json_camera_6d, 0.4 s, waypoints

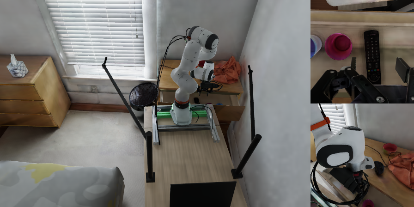R 451 -79 1950, -1 78 62, -100 -5 5, 67. Camera 1310, 0 -71 -71
{"arm": {"position": [0.451, -0.079, 1.950], "rotation": [-0.074, 0.619, -0.782, -0.997, -0.054, 0.052], "gripper": 0.067}}

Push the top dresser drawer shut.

{"arm": {"position": [0.453, -0.081, 1.943], "rotation": [-0.075, 0.608, -0.791, -0.997, -0.048, 0.058], "gripper": 0.067}}
